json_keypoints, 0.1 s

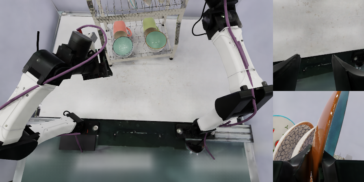R 498 -115 517, 73 60 33, 60 -79 11, 9. L 206 143 272, 46 -30 -83, 4 -93 36, 60. Camera -38 -2 827, 30 1 -95, 4 -100 0
{"right": {"points": [411.1, -187.2, 477.0, 489.5, -103.3, 515.1, 507.2, -126.6, 518.4]}, "left": {"points": [150.9, 179.2, 372.1, 207.8, 105.9, 286.2, 205.0, 180.3, 257.8]}}

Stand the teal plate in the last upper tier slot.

{"right": {"points": [413.7, -190.2, 496.3, 496.5, -114.5, 539.9, 507.6, -130.9, 542.9]}, "left": {"points": [151.0, 178.5, 373.0, 208.0, 104.9, 287.2, 205.2, 179.7, 258.7]}}
